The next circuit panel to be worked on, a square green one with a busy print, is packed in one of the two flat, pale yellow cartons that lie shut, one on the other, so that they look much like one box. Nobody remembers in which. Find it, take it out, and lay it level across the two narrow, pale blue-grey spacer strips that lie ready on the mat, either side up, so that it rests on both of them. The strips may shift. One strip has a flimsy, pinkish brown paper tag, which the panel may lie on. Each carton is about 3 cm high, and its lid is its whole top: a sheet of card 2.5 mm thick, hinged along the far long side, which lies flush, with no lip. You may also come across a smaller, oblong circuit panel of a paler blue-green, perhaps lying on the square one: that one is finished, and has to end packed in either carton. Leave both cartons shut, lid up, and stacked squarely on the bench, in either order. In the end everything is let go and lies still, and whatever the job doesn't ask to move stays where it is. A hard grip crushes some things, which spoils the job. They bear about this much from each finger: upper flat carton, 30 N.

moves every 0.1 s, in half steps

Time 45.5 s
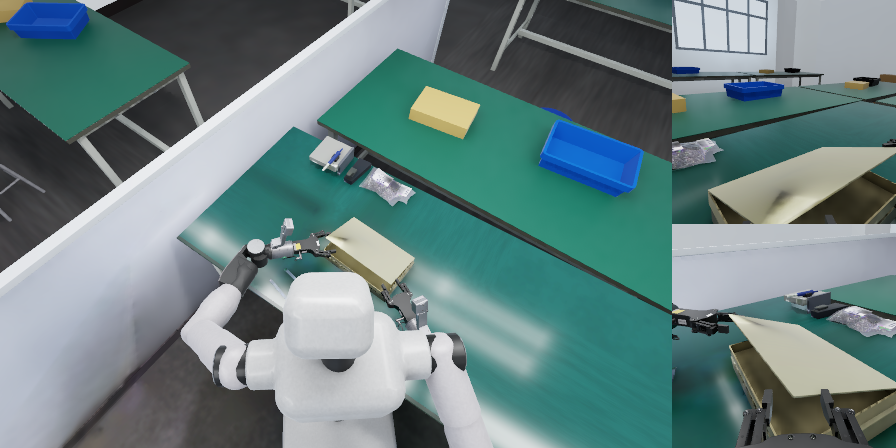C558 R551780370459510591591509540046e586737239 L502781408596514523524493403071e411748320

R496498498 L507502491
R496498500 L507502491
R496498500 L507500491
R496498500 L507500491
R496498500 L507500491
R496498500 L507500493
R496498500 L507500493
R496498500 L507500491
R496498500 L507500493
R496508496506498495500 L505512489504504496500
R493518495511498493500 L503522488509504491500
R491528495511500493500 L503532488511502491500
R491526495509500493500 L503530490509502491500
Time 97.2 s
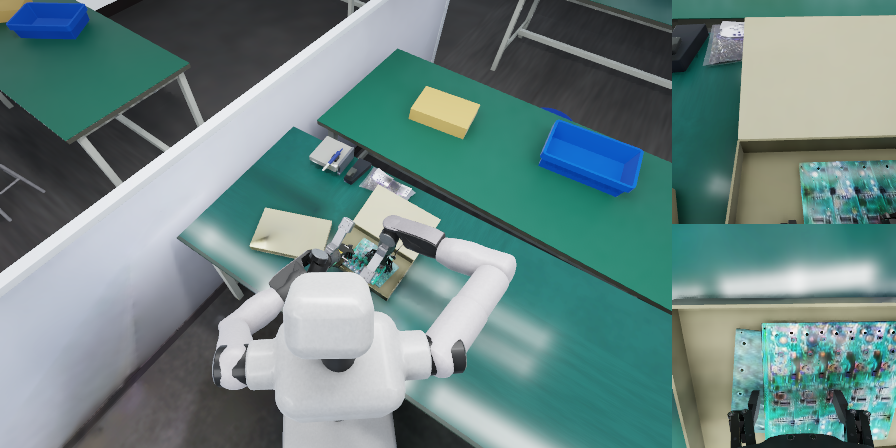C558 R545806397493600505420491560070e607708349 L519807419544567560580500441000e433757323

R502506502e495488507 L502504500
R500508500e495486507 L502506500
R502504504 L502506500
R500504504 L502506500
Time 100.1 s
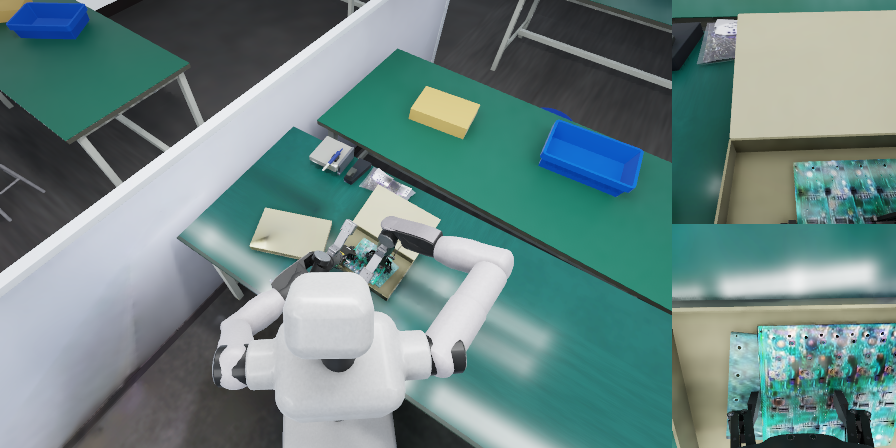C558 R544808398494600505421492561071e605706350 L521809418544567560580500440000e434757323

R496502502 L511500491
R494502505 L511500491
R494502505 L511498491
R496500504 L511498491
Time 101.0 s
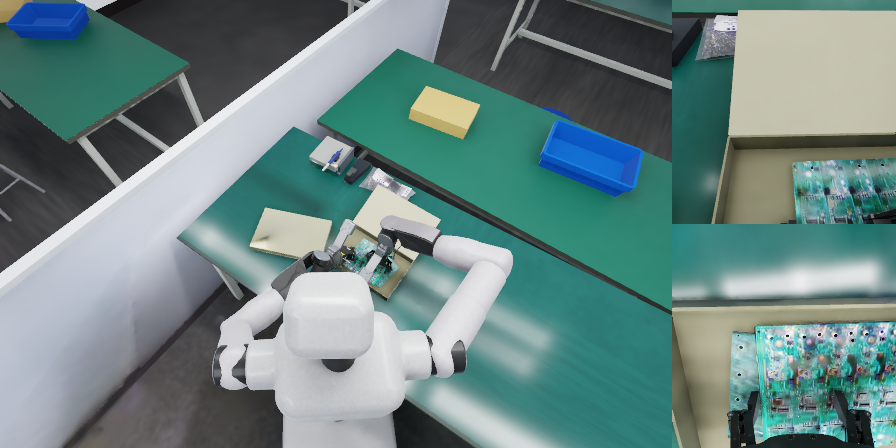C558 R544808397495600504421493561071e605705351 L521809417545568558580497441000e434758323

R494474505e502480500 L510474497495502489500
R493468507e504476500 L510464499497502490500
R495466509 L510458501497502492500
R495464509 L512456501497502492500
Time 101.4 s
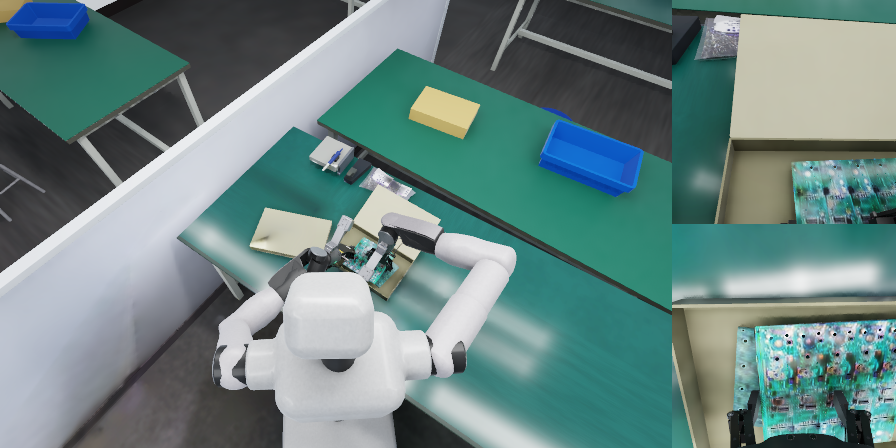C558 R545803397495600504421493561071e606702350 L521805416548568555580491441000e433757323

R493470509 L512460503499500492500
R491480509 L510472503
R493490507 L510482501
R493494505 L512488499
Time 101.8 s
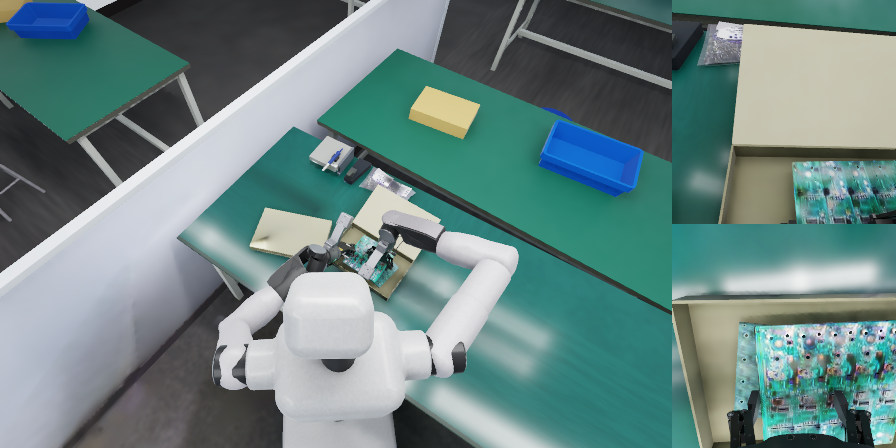C558 R545801397495600504421493561071e606701350 L521802417549568555580490441000e433757323

R493494505 L510488499
R494494505 L510488499
R494496505 L510490497
R494496505 L510492497
R494496505 L510492497
R494496505 L510492497
R494496505 L510492497
R494496505 L510492497
R494496505 L510492497
R494496505 L510492497
R494496505 L510492497
R494496505 L510492497
R494496505 L510492497
R494494505 L510492497
R482494502 L499490492
R471492497 L489488489
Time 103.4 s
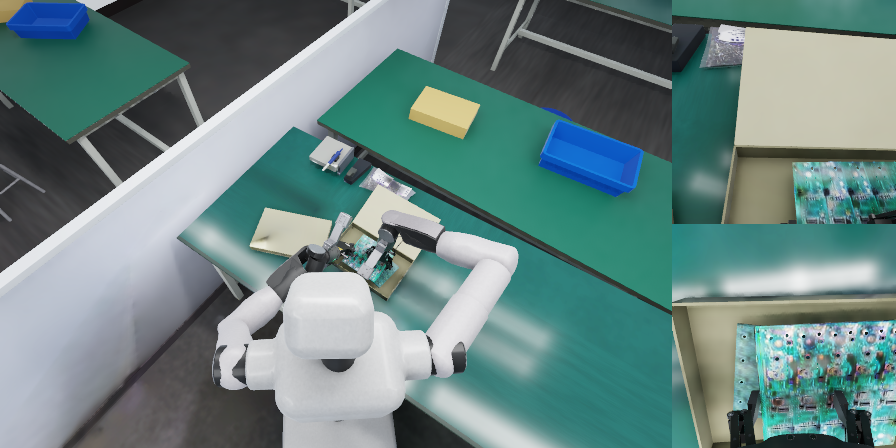C558 R544800397494600504421493561071e606701350 L521801417549567555580490441000e432757323

R465492492 L482490486
R465492492 L482490484500504498500
R467492492 L484490484
R467492492502500502500e483486514 L484490486
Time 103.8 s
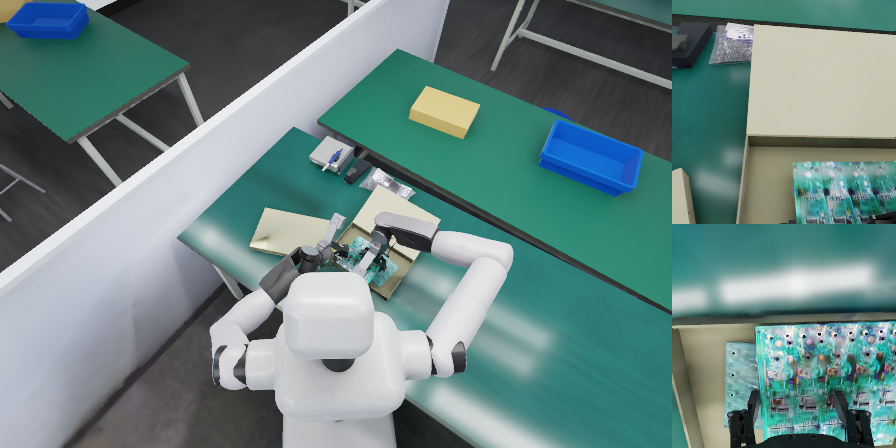C558 R537799395494600505421493561071e603701352 L514800415549568555580491441000e426756320

R467494492e481486514 L484492484
R475494497 L488492487
R475496497 L490494487
R471498495 L486494485
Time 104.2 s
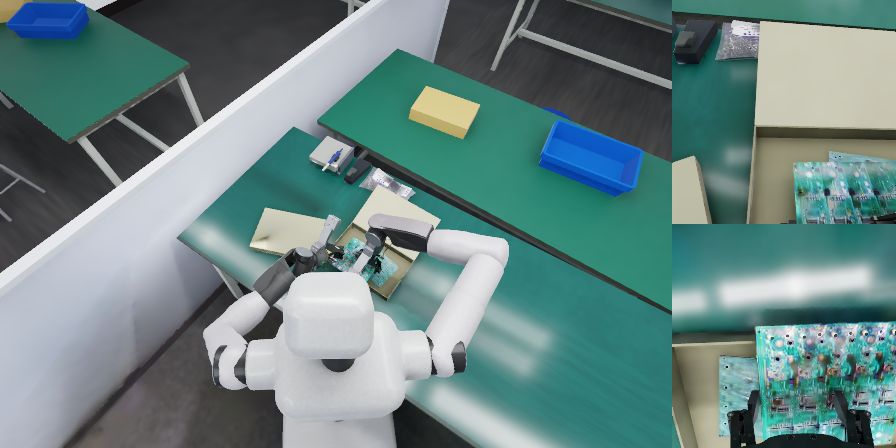C558 R533798393494600505421492561071e601699354 L510800413549568555580491441000e422756318

R467498494500502502500 L482494484
R465498492 L482494484500504496500
R467500492 L484494486
R467500492 L484494486
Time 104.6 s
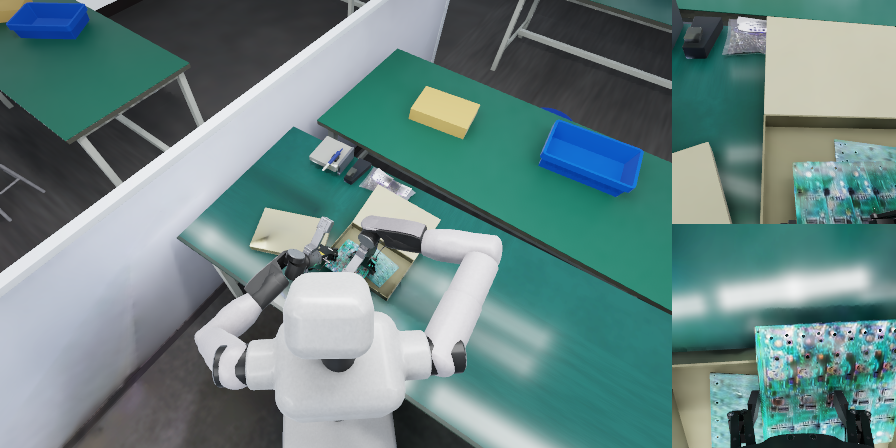C558 R528798391494600505422492563071e598700356 L505800411549568555579490440000e418755316

R467498492e477492513 L484492484
R471498493e479488512 L488492485
R473498497 L488494487
R473498495 L486494485502504498500
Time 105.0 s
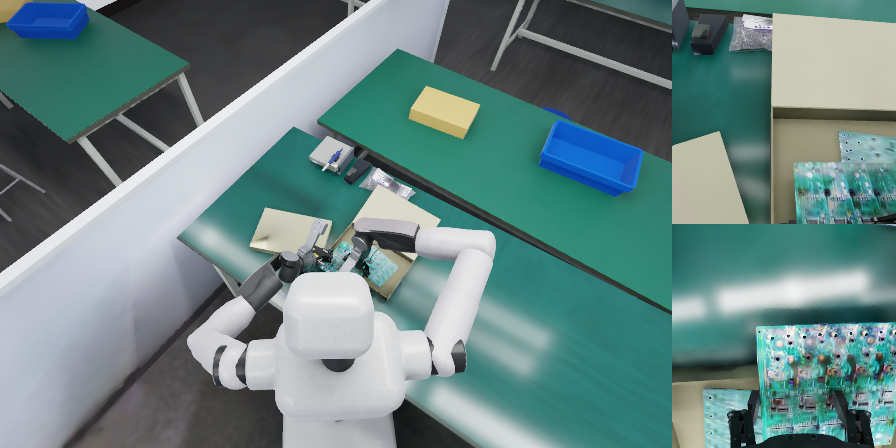C558 R522798389494600504422493562071e594699358 L499800409550567555579490440000e413753313

R469498493 L484494484
R467498494502502502500 L482494486
R465500494 L482494486
R465500494 L482494486
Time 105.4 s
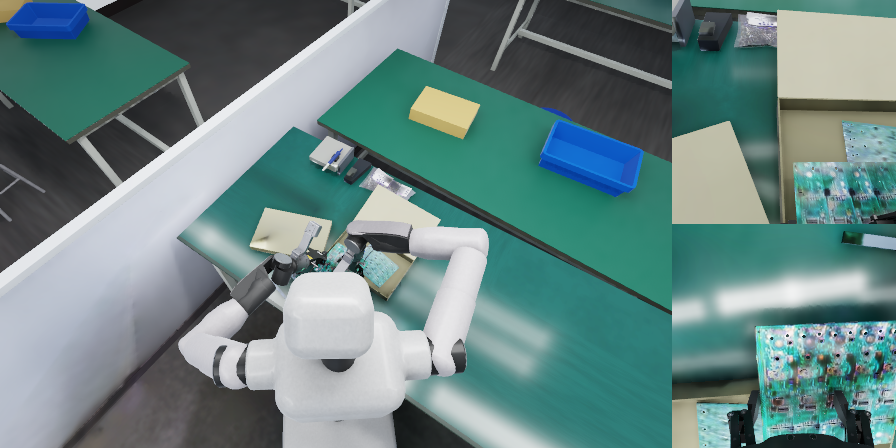C558 R517798387494600505423493563071e590699360 L494800407550567555579491439000e409751310

R467500494 L482494486500504496500
R473498497 L488494487
R473498497 L486494487
R471500495 L484494486
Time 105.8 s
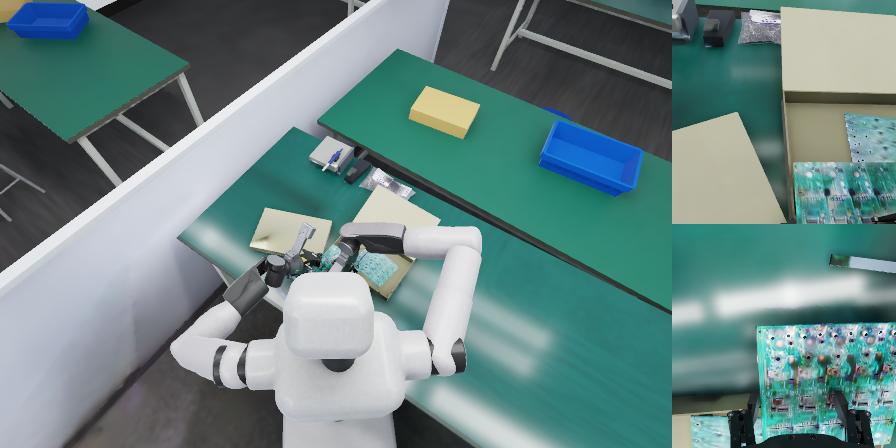C558 R512798384494600505423492563071e587700362 L489800405551567554578490439000e405749307

R467500496e473496511 L482494486
R467500496502502500500e471494509 L482494486
R471500497 L482492486
R471500497 L484494486500504498500
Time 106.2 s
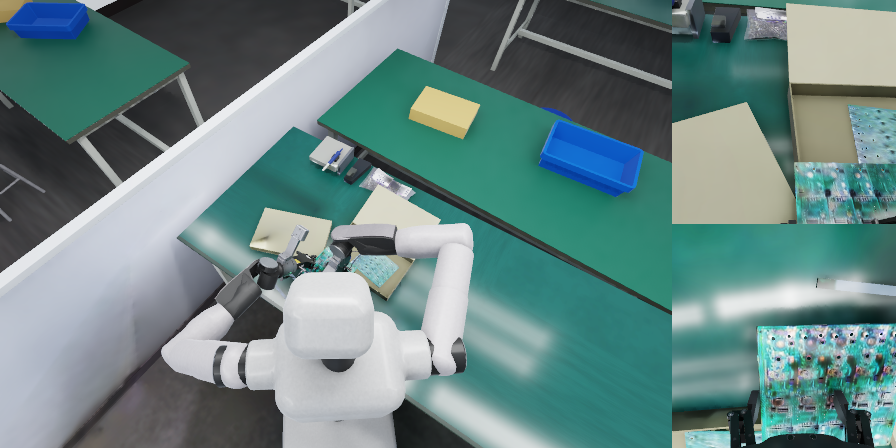C558 R506798382495600505423493564071e581700363 L484800403551567554578490438000e401746304

R470500497 L482494486
R474498499 L486494487e490496483
R473500497 L486494487e492496483
R471500497500502502500 L484494486
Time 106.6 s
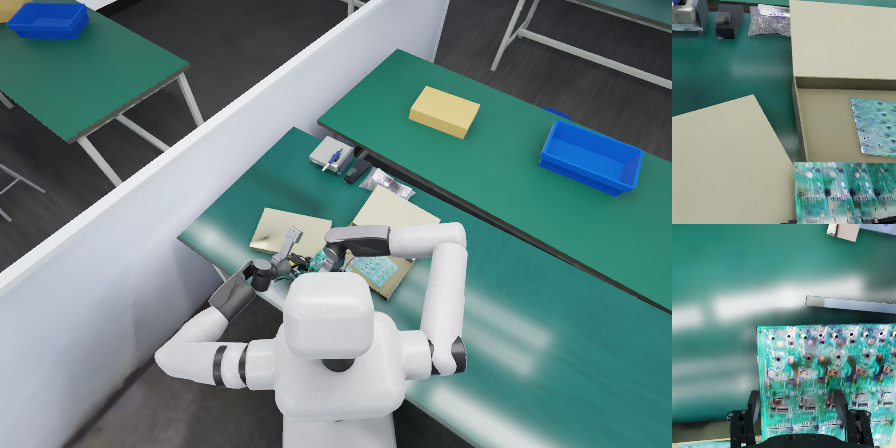C558 R501798380494600505423493564071e577700364 L479800401551567554578490438000e398744301

R469500495 L482494486
R469500495 L484494486500504498500
R469500495 L484494486
R469498495502502502500 L482494486
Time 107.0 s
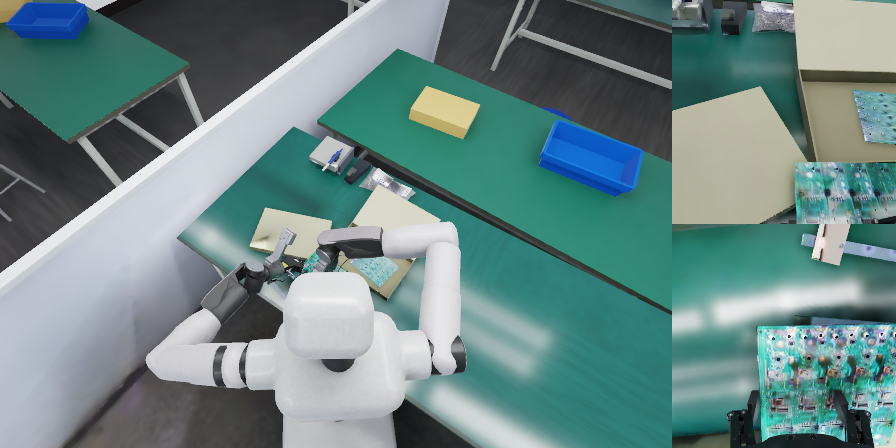C558 R495798378494600504424493564071e573702365 L474800399551568553577491437000e395741298

R469498495 L482494486
R473500497 L486494487
R474500499 L486494487500504498500
R471500497e472496503 L486494487
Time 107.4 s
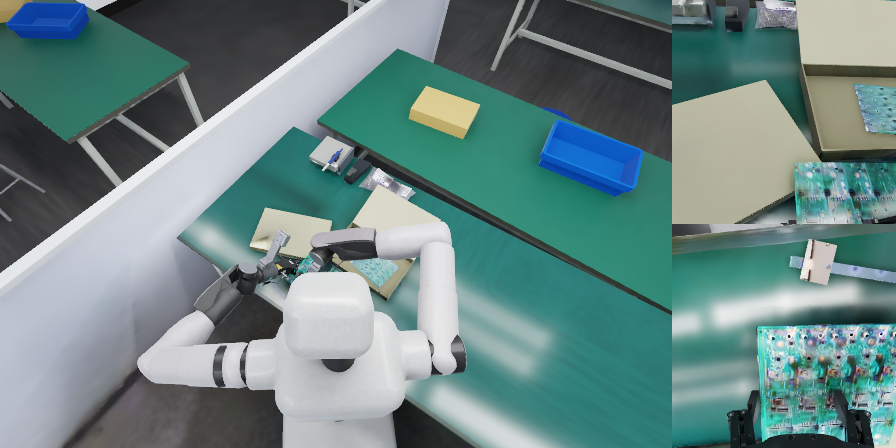C558 R491798376494600504424492565071e569702366 L469800398552568553577490437000e392738296

R469500495e470496503 L482494486
R472500499504502500500 L482494486
R472500499 L482494486
R470500497 L482494486
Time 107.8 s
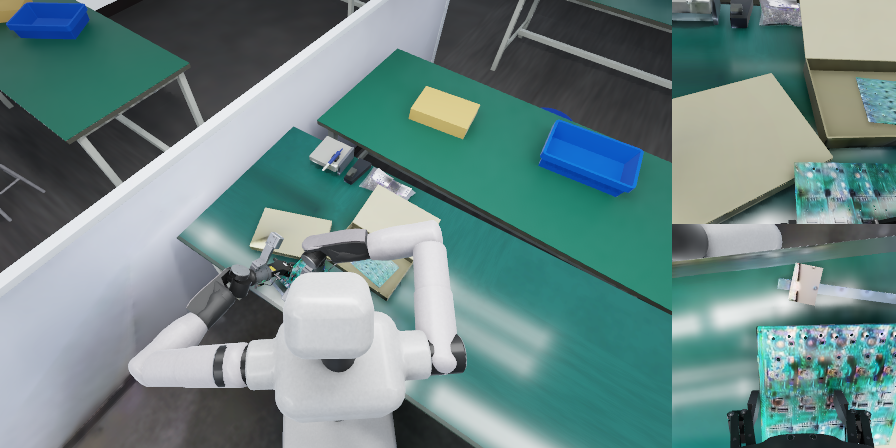C558 R485798374494600505425493565071e563702366 L463800395552568552577490437000e389733294

R470500497 L482496486502504498500
R474500499 L486496487
R474502499 L486500487
R471504497 L484502488
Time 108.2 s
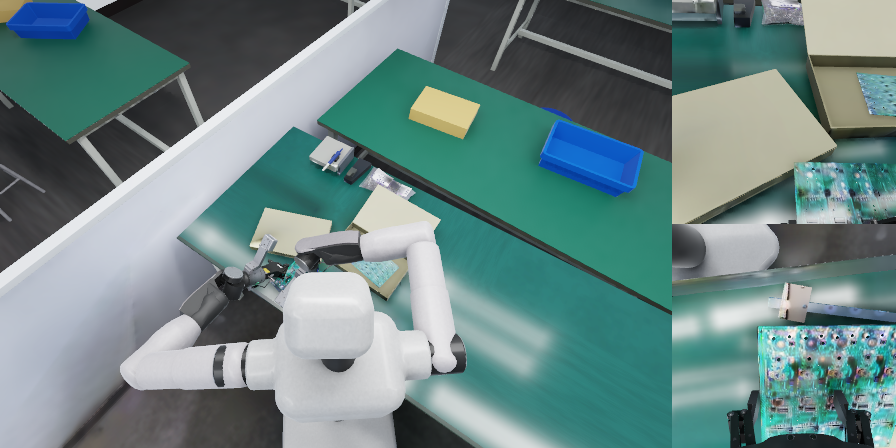C558 R480799372494600505425493565071e559703366 L459800394552567553576491436000e387730291

R469504495 L482502486
R469504495502502502500 L480502486
R470506497 L480502486498504498500
R468506498 L480504486
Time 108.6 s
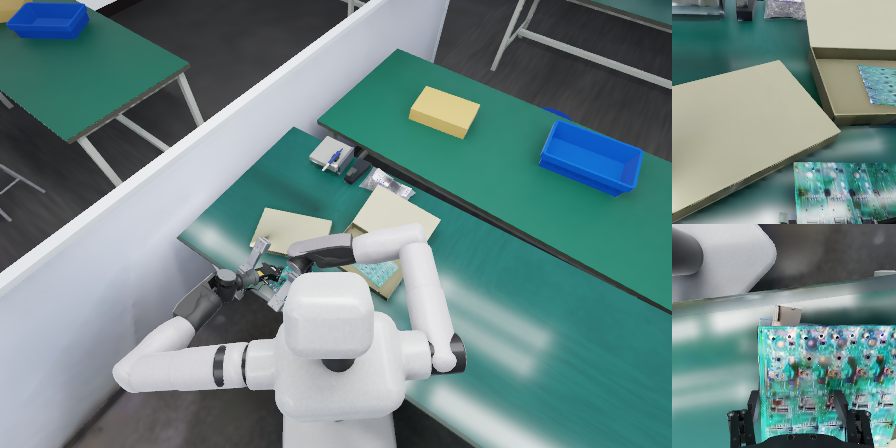C558 R475800370495600505425493566071e554705366 L454801391553567552576490435000e385726290

R476504501 L489500491
R484512502 L495508493
R487520506 L497516494
R489524505 L499520492
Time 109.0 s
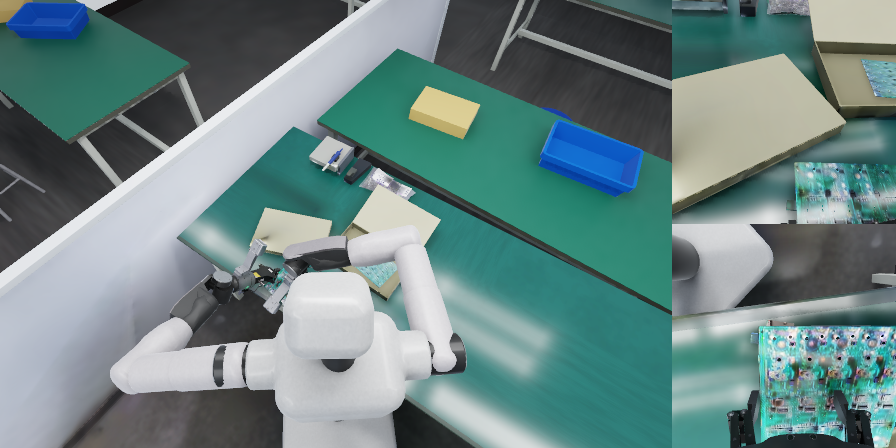C558 R472802369494600505425492566071e551707365 L451803391553567552576490435000e385726289

R491522505e493528495 L501520492
R493520505e495528494 L501518492
R490518501 L503516492
R490516503 L503514494
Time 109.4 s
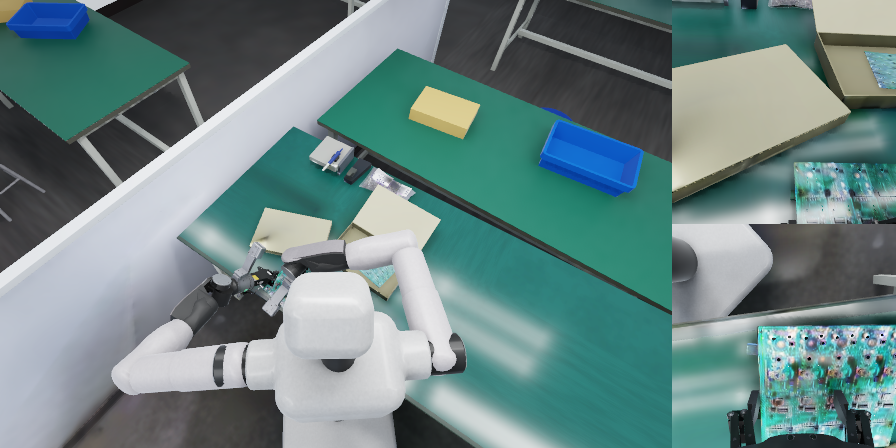C558 R470806368494600505425492566071e549711364 L449807390553568551576490435000e385727289

R495510507 L506506495
R497510508 L507506495504502500500
R499512508 L510506497506502503500
R503510506 L506506497507502505500
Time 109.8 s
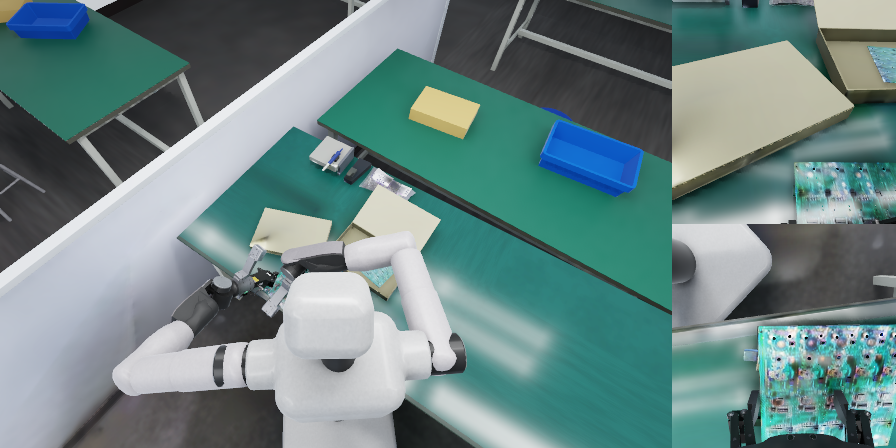C558 R470807368494600505425492566071e549712364 L449809390551567553576493435000e386727289

R506508503 L504500502507502505500
R504506504e508514499 L504498502
R508506499e508514499 L502496504
R507504495 L501496506502502502500
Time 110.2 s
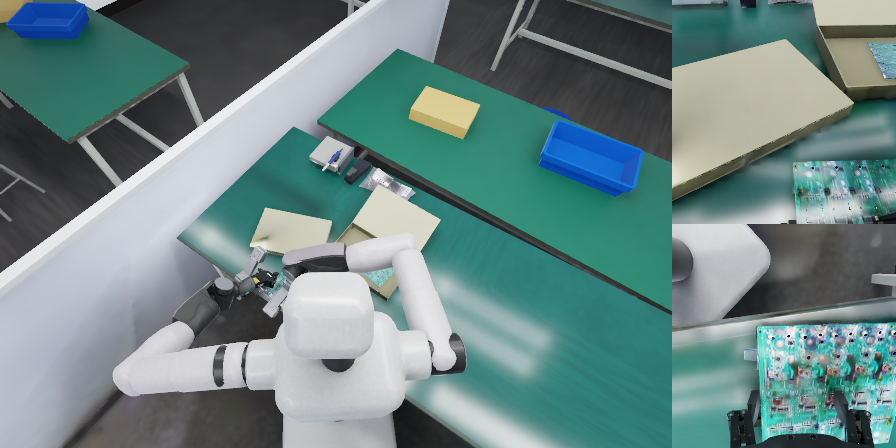C558 R470808368493600506425491566071e550714364 L449810390551567554575496435000e386727288

R507502495 L497496508504502504500
R507504495 L495496509
R509492495 L493484511
R511482495 L489472513504498504500
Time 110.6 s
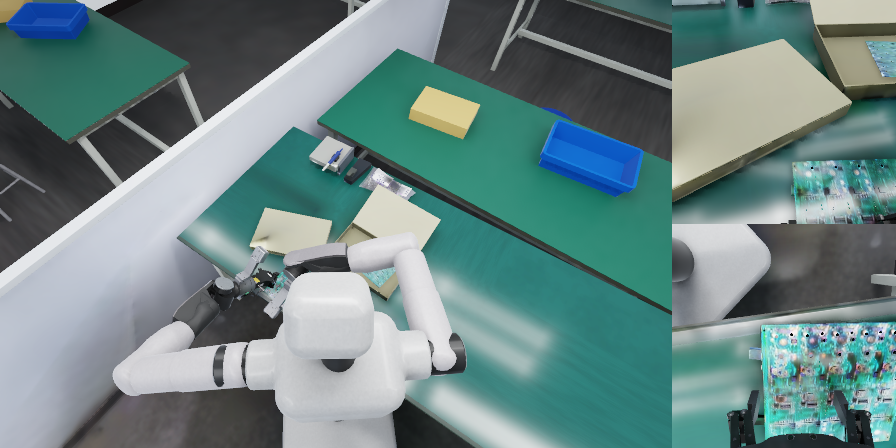C558 R471806367493600506425491566071e551713364 L449809390550568554575497434000e386727288

R509484495 L489472513506498503500
R506496497 L493484511
R506502497 L495494507
R506504497 L495494509
R506504497 L495494509
R506504497 L495494509
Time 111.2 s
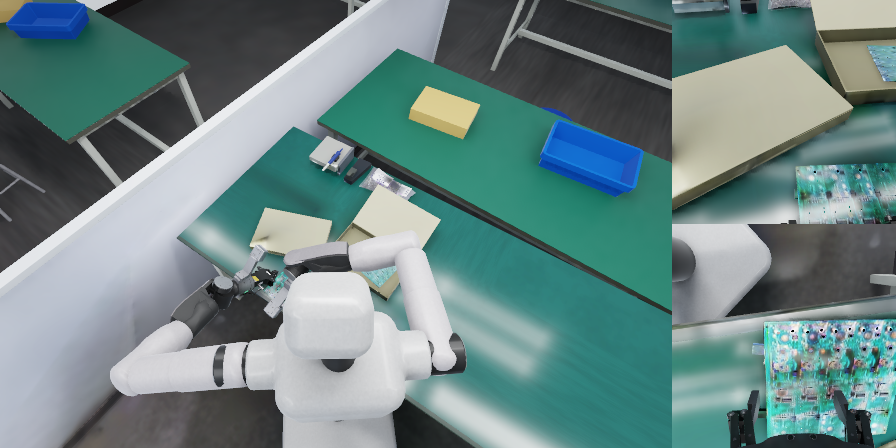C558 R471805367493600507425490566071e552712364 L448807390550567555575498434000e385726288

R506502497 L497494506
R504502500 L496496504
L498496504
hold
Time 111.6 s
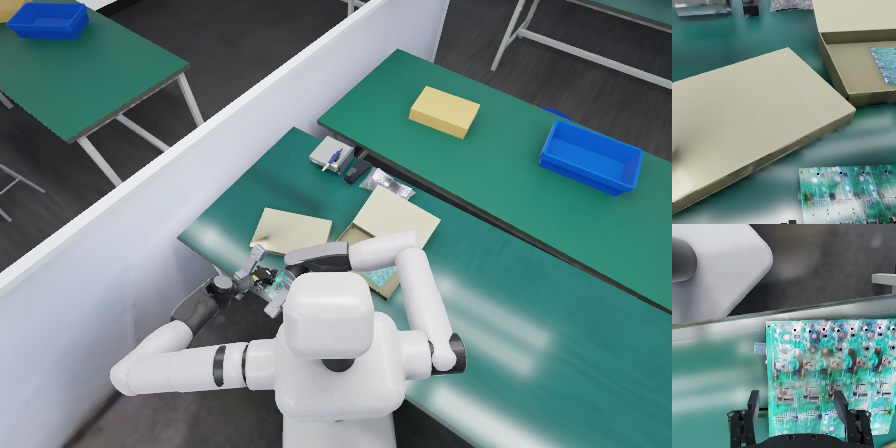C558 R472805367493600506425491566071e552712364 L448806391549567556576499434000e385726288

hold
hold
hold
R506492497500502500474 L500496500
R513482492498502500474 L498492500
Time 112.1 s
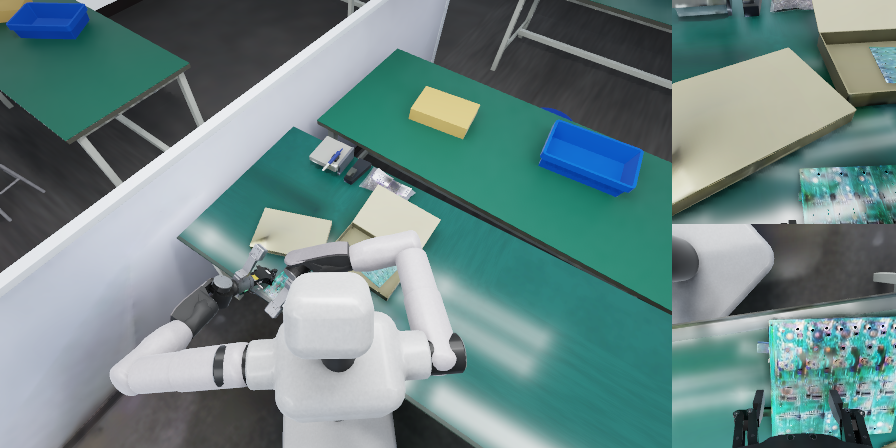C558 R473805367494600506426491566062e552712364 L448806391549567556576500434000e385725288

R515474490500500500484 L498490502
R513472494 L498490502
R511472493 L500490500
R513472492 L498488500
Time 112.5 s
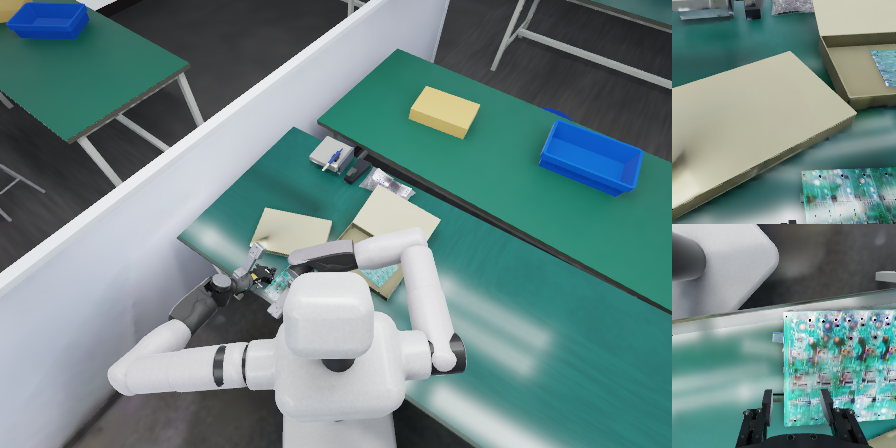C558 R476800364494600506426492567046e556709365 L447804392549567556576500435000e384724288

R513474492 L498490500
R518482500499506506500 L498488502
R523488505497512508500 L498486502
R527494509497514510500 L498484502
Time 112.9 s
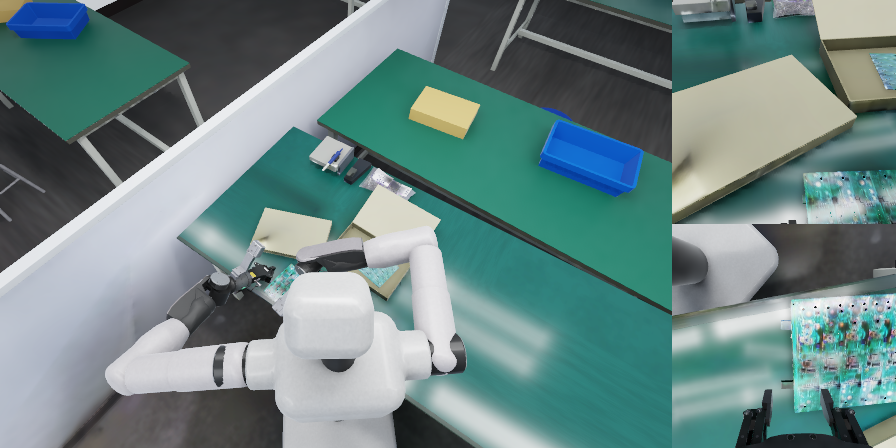C558 R480797364492600505429491570046e562708366 L446802392549567556576500435000e384723288

R525494507497512510500 L498486502
R525496505497512508500 L498486502
R523496507497512508500 L498486502
R525498507497512508500 L498486502
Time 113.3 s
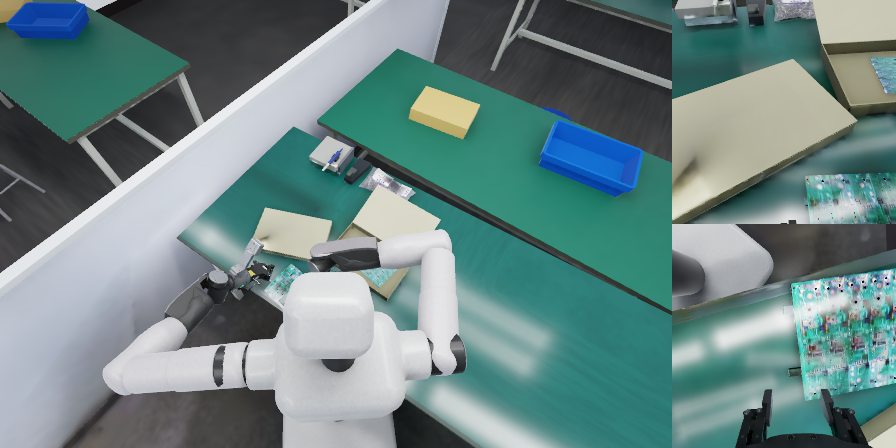C558 R486796366486599504437488576046e573711364 L446799393549567556576500435000e383721288

R525498509497514510500 L498486502
R525498507497514510500 L498486502
R527498507497512508500 L498486502
R517498504498508504500 L500490500
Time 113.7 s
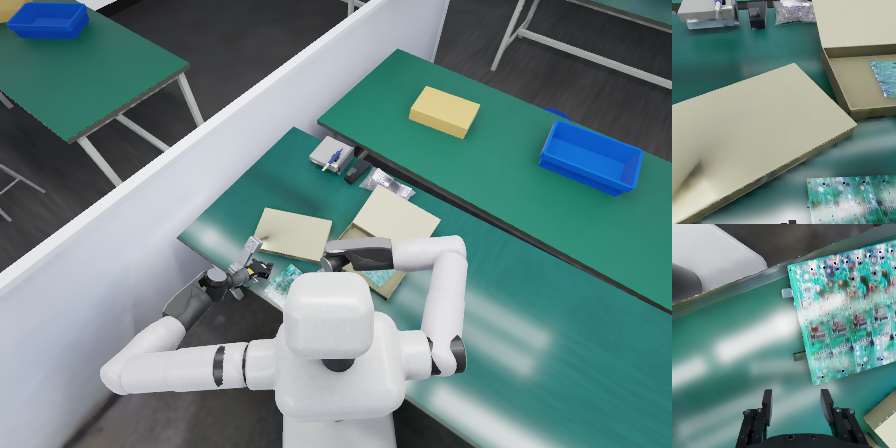C558 R491796368481598503444486582046e582713361 L445796393549567556576500435000e383720288

R515498506499508506500 L500492502
R519496508497510508500 L498490502
R527498509497512508500 L496488504
R525498509497512510500 L496488504
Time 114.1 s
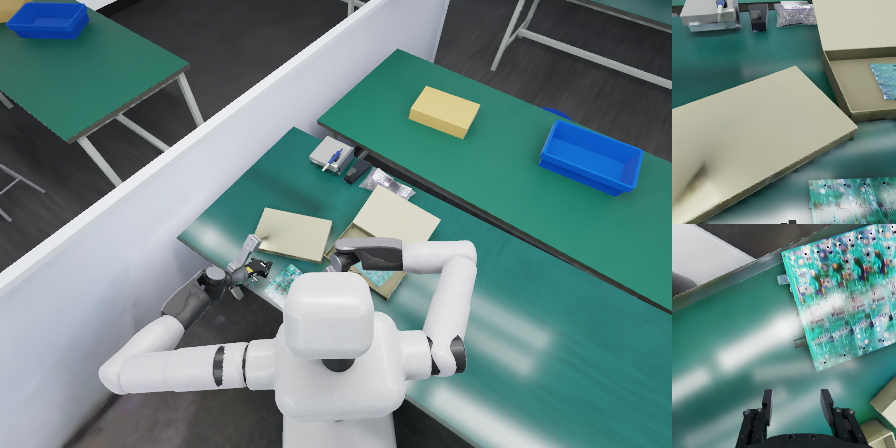C558 R496796369476597503451485586046e589714358 L444795394549567556576500435000e382719288

R525498509497512510500 L498488502
R517498506499508506500 L500492502
R517498506498508504500 L498494502
R519496508499512508500 L496494504
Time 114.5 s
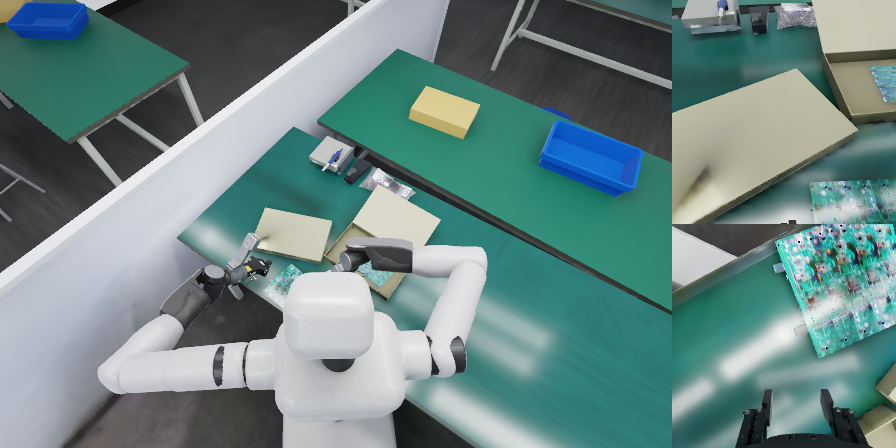C558 R500796371472596503458485589046e596716355 L444793394549567556575500434000e382718288

R525496511497514508500 L495492507
R527498507497512508500 L495492507
R525498511499512508500 L495492507
R517498506499508506500 L496496504
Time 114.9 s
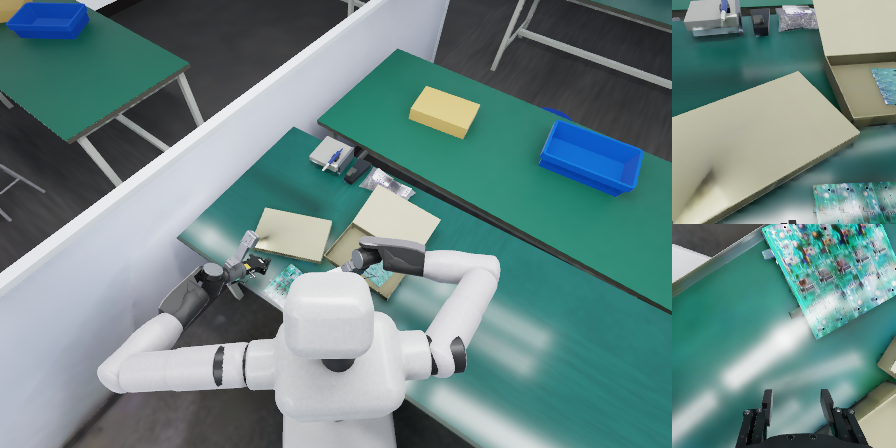C558 R505796373467594504466485593046e603717349 L443792396549567556575500434000e382718289

R515498506499508506500 L494496505
R519498508499510508500 L495496507498496498500
R527498511497512508500 L493496509
R527498511497514508500 L493496511500496498500
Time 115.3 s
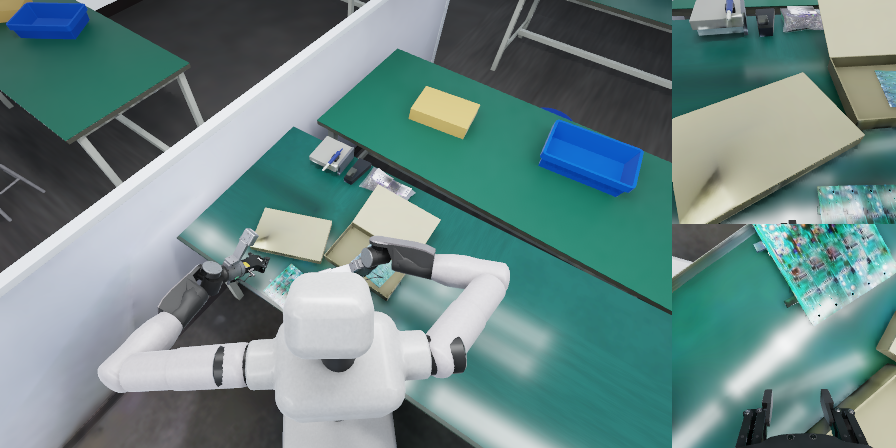C558 R510795374463593504474485595046e608717345 L442791397548567556577499436000e382718289

R528498513499514508500 L493496509500496496500
R517498506499508506500 L496498504
R517498506499508506500 L497500506498498498500
R521496510499510508500 L495500509498496498500
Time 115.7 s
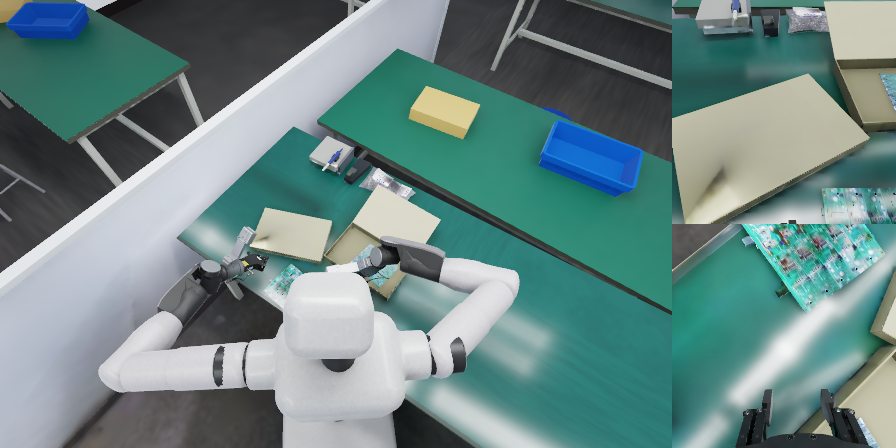C558 R513795375459591505480485597046e612717341 L441791398548567557578497437000e382718289

R527498511499512506500 L495498513
R527498511497514506500 L493500511500496498500
R527498511497514508500e524508465 L493500511500494498500
R519498508501508506500e515508474 L495500507
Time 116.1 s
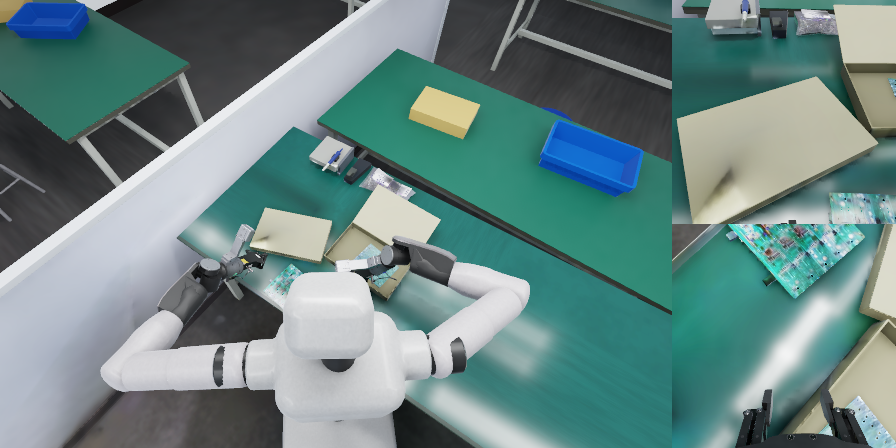C558 R519795377455589507490487599046e617717335 L440790400547567558580496440000e383720290

R519500506498508504500 L497500508500498498500
R521498508499510506500 L493502511498496496500
R528498513499514508500 L493502513
R530500513497514508500 L493502513500496498500
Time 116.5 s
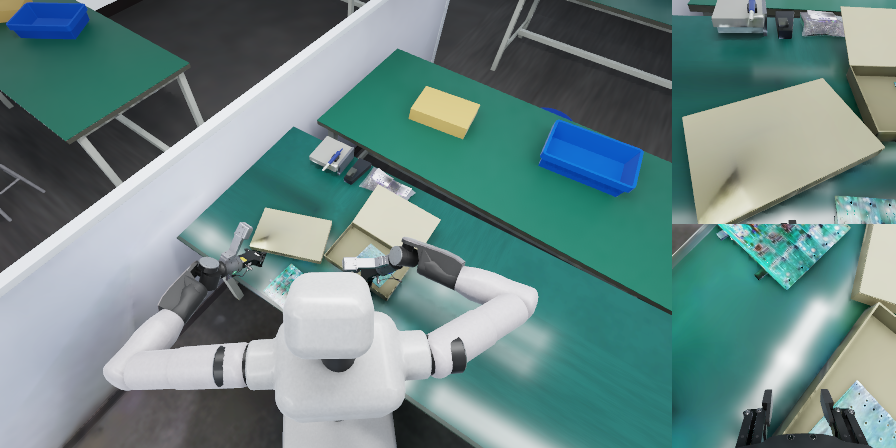C558 R523795378450586509498488599046e621716329 L439791402547566558581495441000e383721290

R530500513497512508500 L493500513500496498500
R521500512500508504500 L495500507
R521500510500510504500 L497500508500498498500
R523496511499512506500 L495502511498496496500
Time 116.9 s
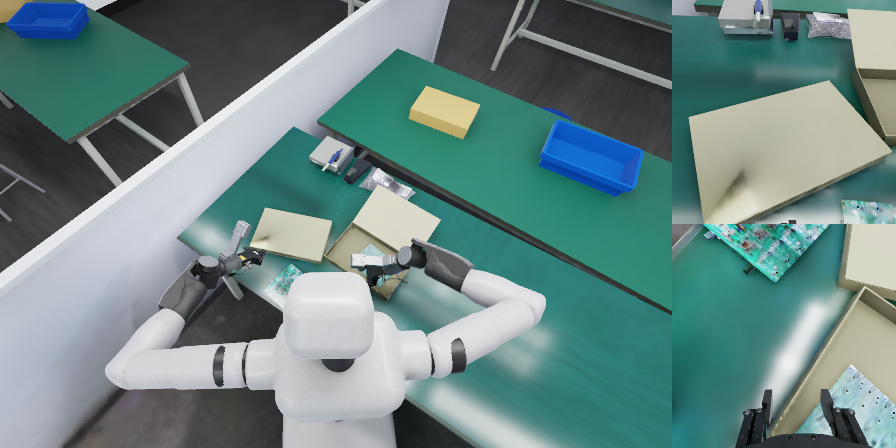C558 R528795380447584511505490599046e623715325 L438791404546566559582494443000e384722291

R530498513497512506500 L493502511
R530500515497514508500 L493500513500496498500
R532500514499514508500 L493502513500496498500
R521500510500508502500 L497502508
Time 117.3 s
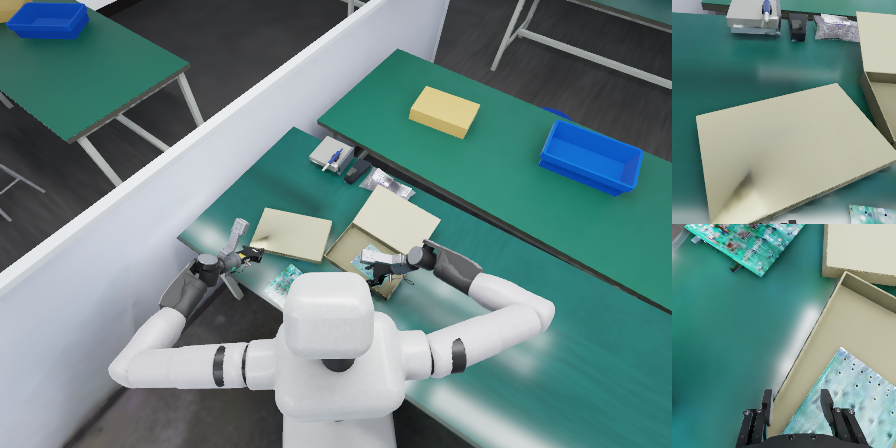C558 R533794382444582514514493599046e626713321 L436791406545566560583492445000e384724292

R521500510498508502500 L497502508500496498500
R523498511499512508500 L495502509
R532500514499514508500 L491502511498496496500
R532500512497514506500 L493502513498496496500
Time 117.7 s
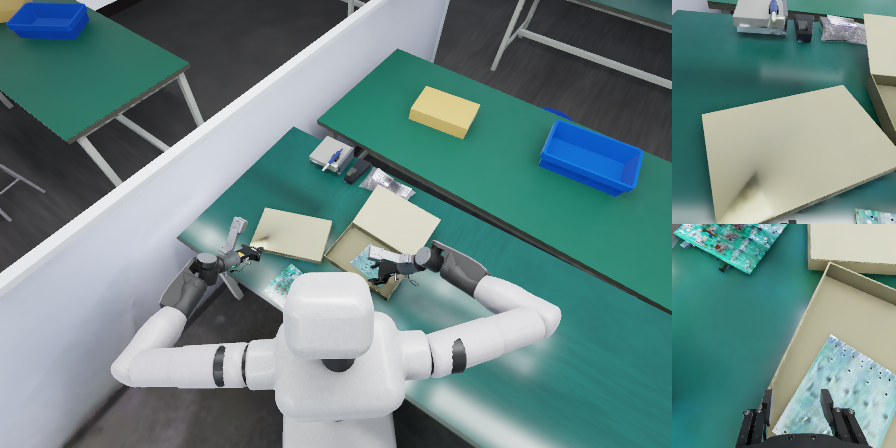C558 R537794384441579517522496598046e628712318 L435792408545566560585491447000e385725293

R532498514497514506500 L493500513500496498500
R521500510500508504500 L497500508
R521500510500508504500 L495500509500496498500
R523498509499510506500 L493502511
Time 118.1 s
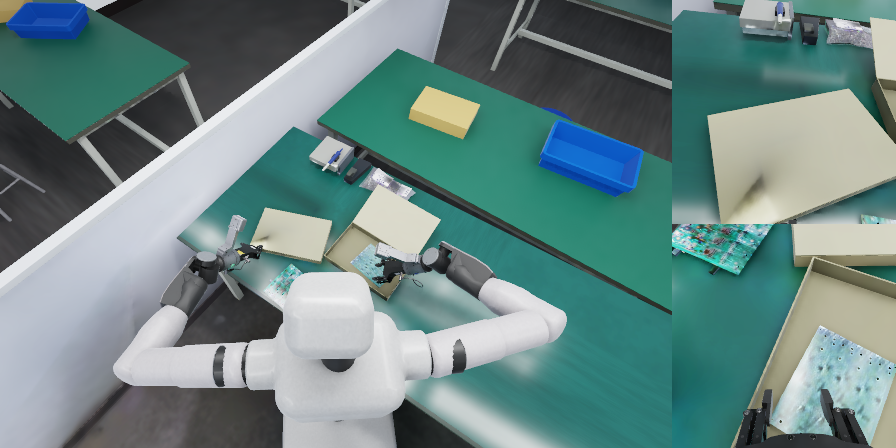C558 R541794385438576519528498596046e629710315 L434792410544566561585490449000e385726294

R532500514499514506500 L493502513498496498500
R532500514497514506500 L493502511498496496500
R532500512497514506500 L495500513500496496500
R521500508498508504500 L497502508
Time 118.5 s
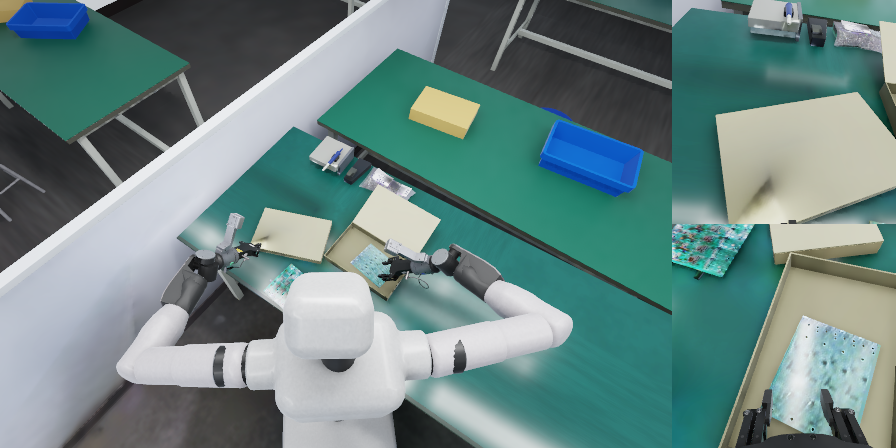C558 R547794387437574523537502593046e630708312 L433792412544565562587488451000e386727295

R521500508498508504500 L497500508500496498500
R523498511499510506500 L493502509
R532500512499512506500 L493502513498496498500
R532500512497514506500 L493502513498496498500
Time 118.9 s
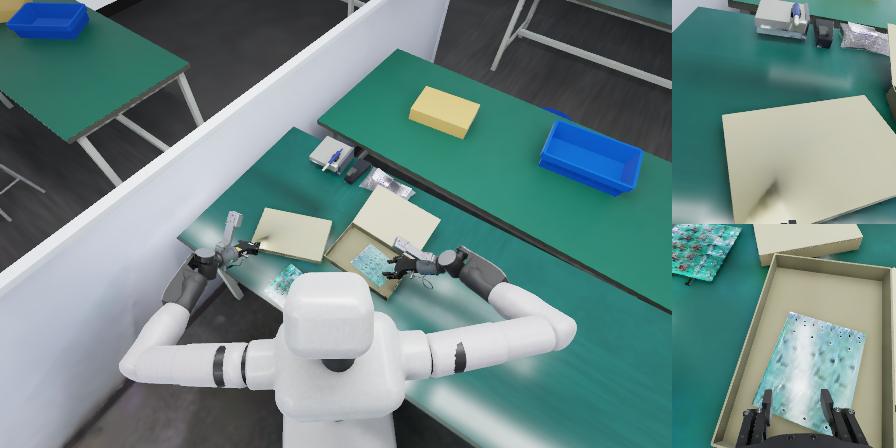C558 R551793389435571527543506590046e630707310 L432792414543566562588487454000e387729296

R533502510497514506500 L495500513500496496500
R521502508498508504500 L497502506
R521502508498508502500 L497502506
R523500507499510506500 L495500511500496498500
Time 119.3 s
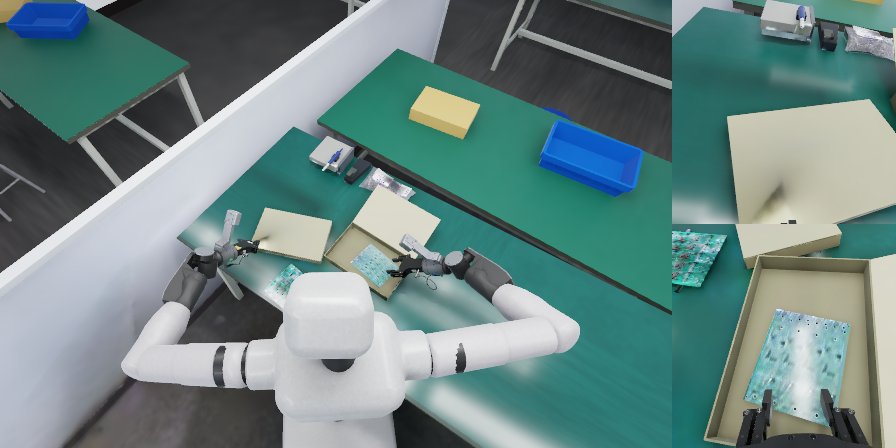C558 R556793391434568530549509587046e631706309 L431793416542565563588486455000e387730297

R531502508497512506500 L493502513
R533504508497514506500 L493502513498496496500
R531500510497514506500 L493502511
R521504506498508502500 L497502506500498498500
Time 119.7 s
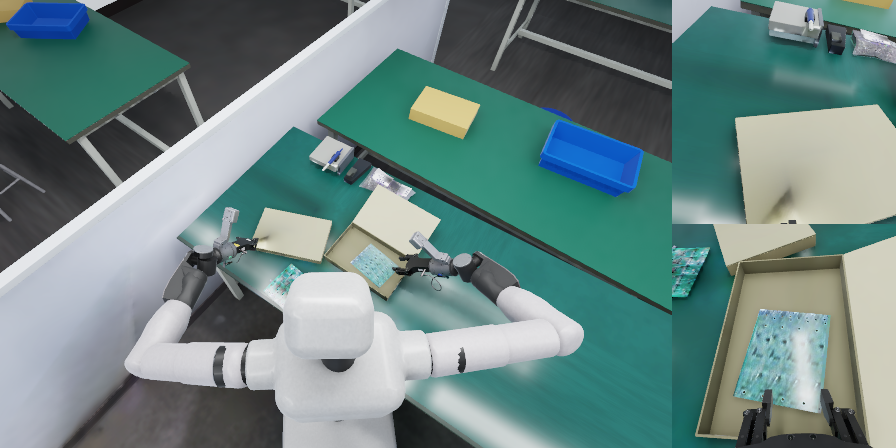C558 R561793393433566535556513582046e631705307 L429793418542565563589484458000e388731298

R519502506498508504500 L497502506500496498500
R523500507497510506500 L495504511
R533502508497512506500 L493504511498496498500
R531502508497512506500 L495502511498496498500
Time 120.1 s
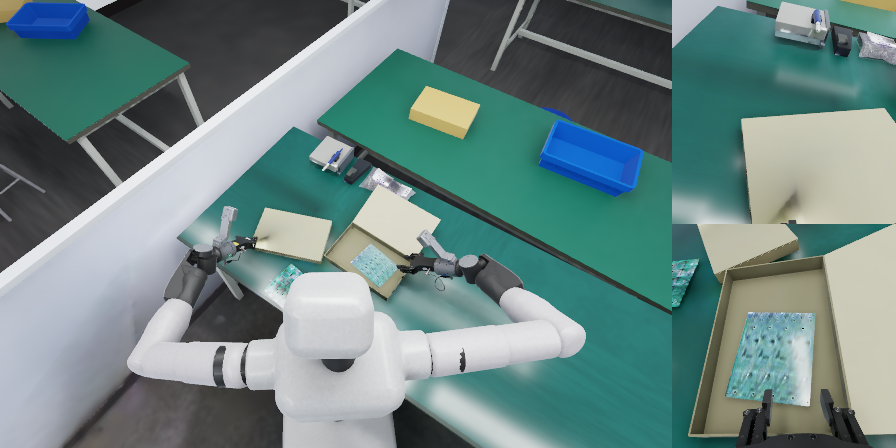C558 R566792395433563539561518577046e632704306 L428793420541565564590483460000e389732299

R531504508497512506500 L495502513498496496500
R519502506498508504500 L497502508
R521502504496508504500 L497502508500496498500
R525500507497510506500 L497502508
